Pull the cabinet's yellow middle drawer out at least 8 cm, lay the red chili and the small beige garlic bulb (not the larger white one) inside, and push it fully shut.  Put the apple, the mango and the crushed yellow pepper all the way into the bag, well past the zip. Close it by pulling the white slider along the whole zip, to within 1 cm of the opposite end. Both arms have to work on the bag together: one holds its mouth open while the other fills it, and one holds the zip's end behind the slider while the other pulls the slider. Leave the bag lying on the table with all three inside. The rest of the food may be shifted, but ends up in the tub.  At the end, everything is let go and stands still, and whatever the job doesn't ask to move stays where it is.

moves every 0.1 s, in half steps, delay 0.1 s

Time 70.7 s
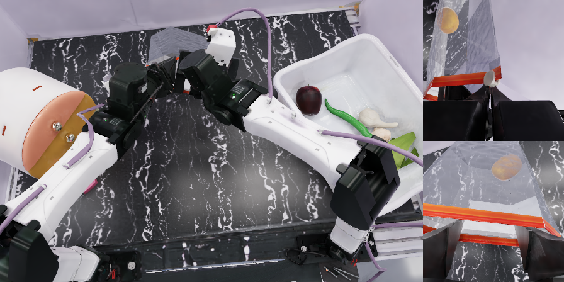C569 R495665358480555581596529504084 L478651361514539591467415542001

R503488480
R506478460
R514460431
R528442404
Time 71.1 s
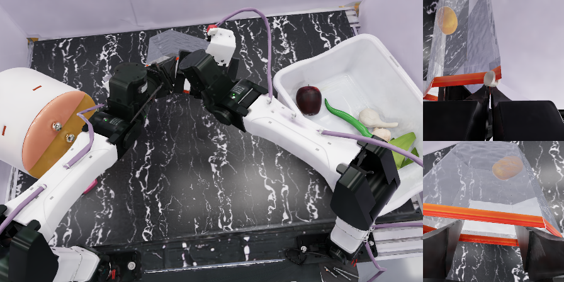C569 R495665357480555581596529504084 L479651361514539591467415542001

R570442400501496498500
R610450412501492498500
R654482444498486493500
R669504473497478490500
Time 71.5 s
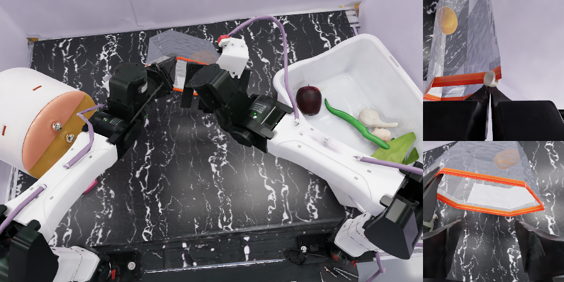C569 R503656344476553581595530508084 L479651361514539591467415542001

R667518490497472490500
R654522491499464491500
R639520486500456494500
R631516483502452494500
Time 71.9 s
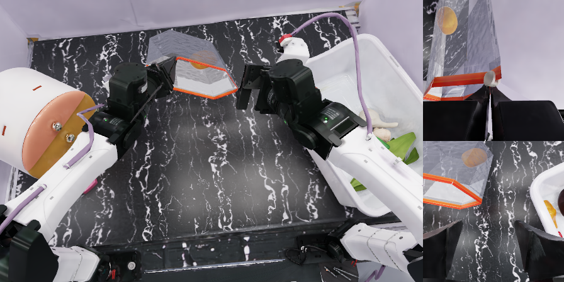C569 R533658344474556579596527512084 L479651361514539591467415542001

R628520482501448496500
R624526480502444494500
R620542479499440496500
R615554475498438495500
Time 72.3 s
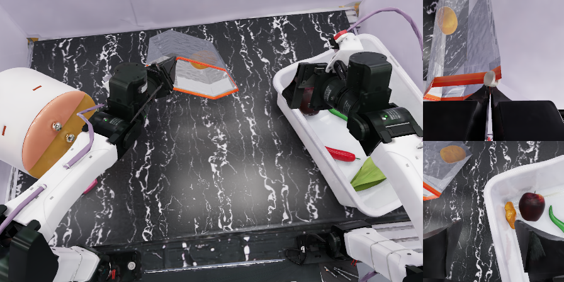C569 R560658347467555576594524524084 L478651361514539591467415542001

R600582476494444498500
R587604482493450502500
R555612490495458502500
R532616494498464506500
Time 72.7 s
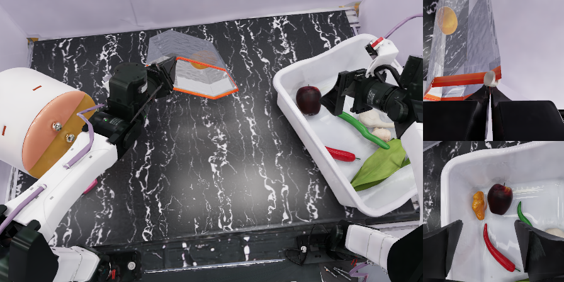C569 R583669348458558570590521538084 L478651361514539591467415542001

R508600494500470506500
R502576501504476506500
R497538501507484505500
R490516499507488505500
